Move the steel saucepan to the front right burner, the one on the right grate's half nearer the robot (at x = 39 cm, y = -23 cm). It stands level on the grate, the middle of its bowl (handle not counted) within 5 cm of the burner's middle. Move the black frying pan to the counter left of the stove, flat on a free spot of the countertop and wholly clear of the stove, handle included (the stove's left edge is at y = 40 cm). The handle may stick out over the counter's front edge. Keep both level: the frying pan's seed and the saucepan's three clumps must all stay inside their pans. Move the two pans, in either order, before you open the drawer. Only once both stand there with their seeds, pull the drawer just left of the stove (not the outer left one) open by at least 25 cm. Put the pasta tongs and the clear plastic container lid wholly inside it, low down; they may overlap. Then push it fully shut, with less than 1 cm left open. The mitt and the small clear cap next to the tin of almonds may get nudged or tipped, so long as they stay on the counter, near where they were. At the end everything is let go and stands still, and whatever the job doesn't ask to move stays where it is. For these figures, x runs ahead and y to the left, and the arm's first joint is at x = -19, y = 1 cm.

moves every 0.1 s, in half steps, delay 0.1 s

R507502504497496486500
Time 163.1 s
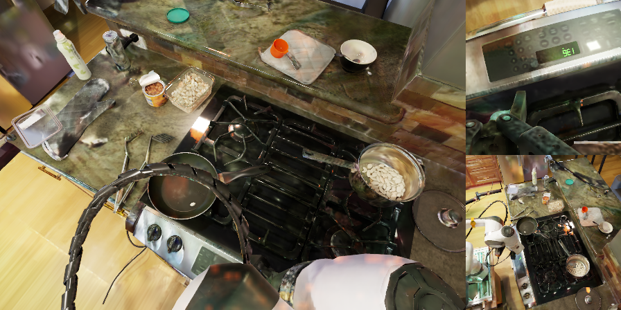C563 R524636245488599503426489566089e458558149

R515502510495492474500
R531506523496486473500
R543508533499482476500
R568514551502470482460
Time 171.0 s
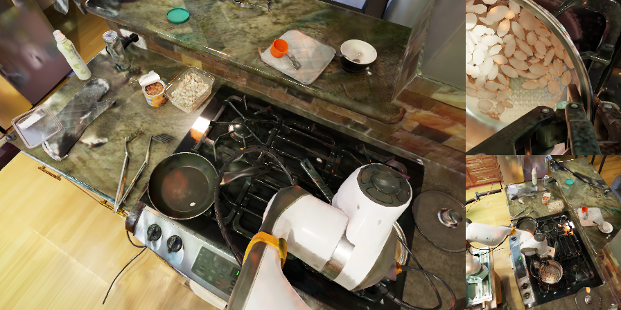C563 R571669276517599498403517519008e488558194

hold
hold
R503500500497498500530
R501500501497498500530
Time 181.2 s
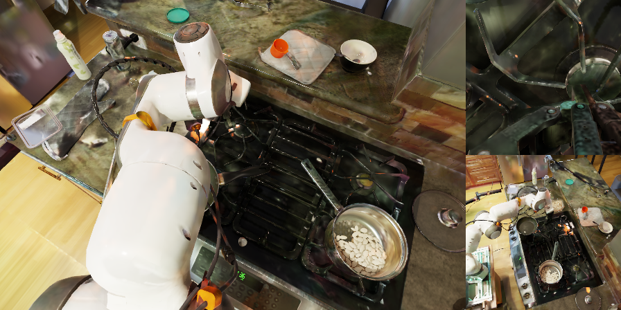C563 R512666359523597507470500595001e481584236

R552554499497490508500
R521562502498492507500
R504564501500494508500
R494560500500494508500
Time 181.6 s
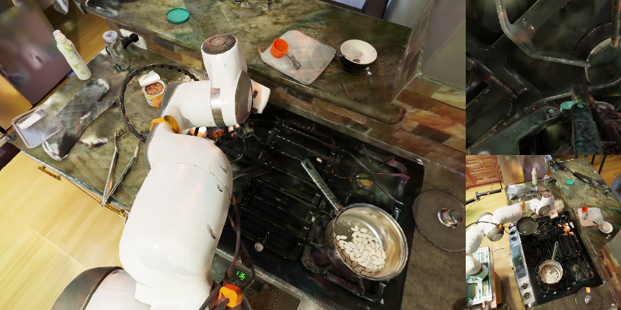C563 R519674359523597507467501594001e484587238

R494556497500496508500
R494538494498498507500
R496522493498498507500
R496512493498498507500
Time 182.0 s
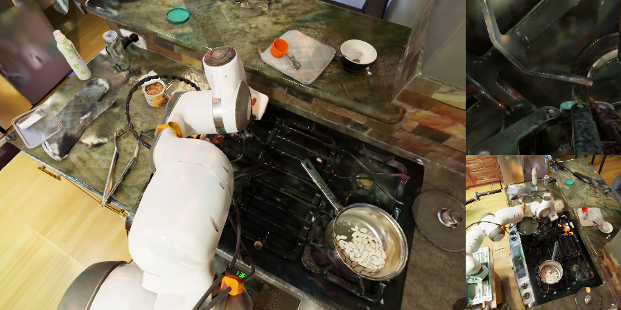C563 R519680360523597507466501594001e484589239

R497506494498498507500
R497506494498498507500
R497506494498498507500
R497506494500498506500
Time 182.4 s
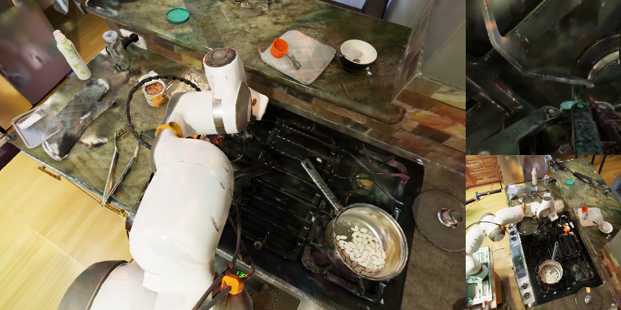C563 R519680359522597507466501594001e485589239

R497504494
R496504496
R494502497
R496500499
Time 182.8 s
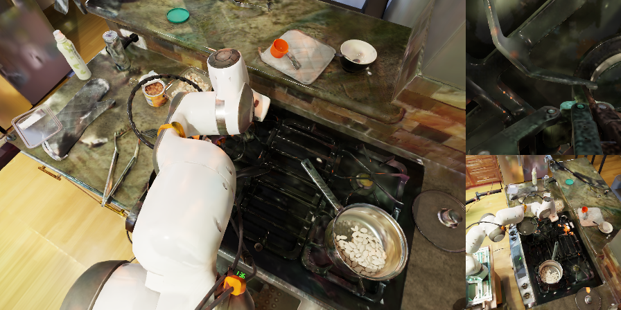C563 R519681359520598507465501594001e485589239

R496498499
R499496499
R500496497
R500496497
